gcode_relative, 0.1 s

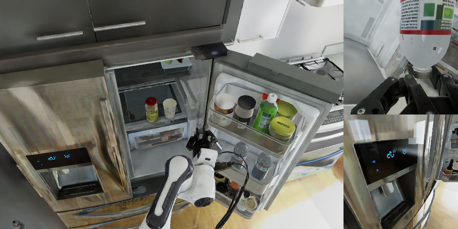R 449 -221 346, 97 -24 -4, 19 84 -51, 29. Camera -257 52 1235, 67 -13 -73, -20 -98 0

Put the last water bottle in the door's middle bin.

G91 G1 X0.4 Y-12.1 Z-3.9 A4.0 B-0.7 C-0.2 S0.2
